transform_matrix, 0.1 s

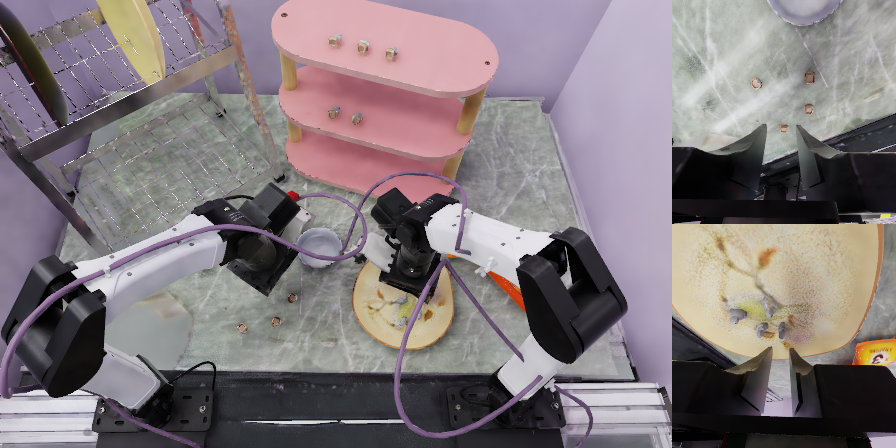R 207 -178 55, 0 0 -100, 94 -35 0, 22. L 212 127 95, 25 -14 -96, -59 -81 -4, 38. Camera -174 7 947, 51 -2 -86, -1 -100 1
right matrix: 0.346 0.938 0.004 0.207 0.938 -0.346 -0.002 -0.178 -0.001 0.004 -1.000 0.055; gripper: 0.022
left matrix: 0.771 -0.586 0.252 0.212 -0.570 -0.810 -0.138 0.127 0.285 -0.037 -0.958 0.095; gripper: 0.038

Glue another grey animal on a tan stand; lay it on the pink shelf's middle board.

right matrix: 0.346 0.938 0.004 0.207 0.938 -0.346 -0.001 -0.178 0.000 0.004 -1.000 0.055
left matrix: 0.779 -0.627 0.019 0.164 -0.627 -0.779 -0.003 0.163 0.017 -0.009 -1.000 0.055
